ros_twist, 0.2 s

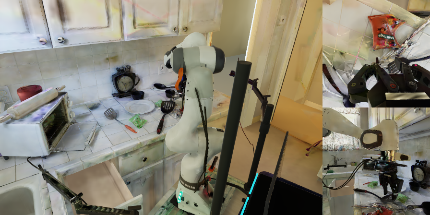R 365 -480 114, -1 -4 -100, -4 100 -4, 51. Camera -324 661 721, 54 -70 -47, -79 -61 0

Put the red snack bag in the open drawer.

twist: {linear: {x: -0.002, y: -0.001, z: 0.001}, angular: {x: 0.00, y: 0.00, z: 0.00}}
gripper: {position: 0.051}
